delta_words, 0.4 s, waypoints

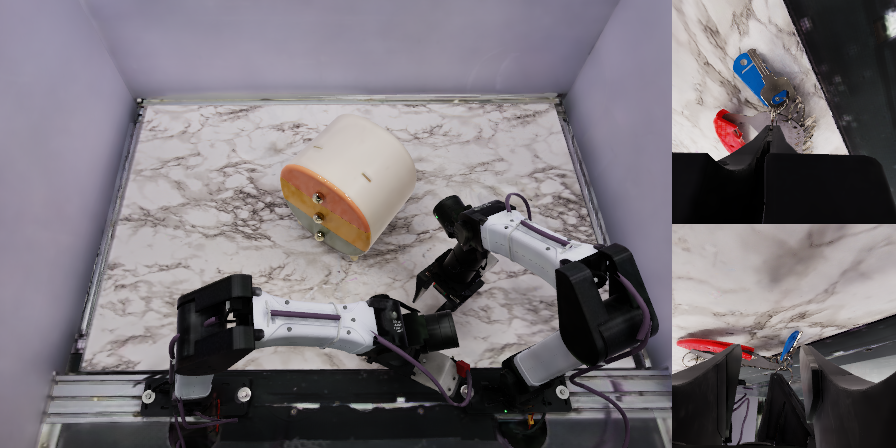R 185 910 330, -21 96 -19, 67 0 -75, 45. L 98 910 244, 24 96 10, -44 20 -88, 2. Camera 965, 0 87 49, 100 0 0

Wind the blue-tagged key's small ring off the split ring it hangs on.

R left 20 down 11 near 38 tipnear 3 ccw 2 tipleft 2 close 8 L right 5 down 1 near 9 tipaway 2 tipright 1 close 2
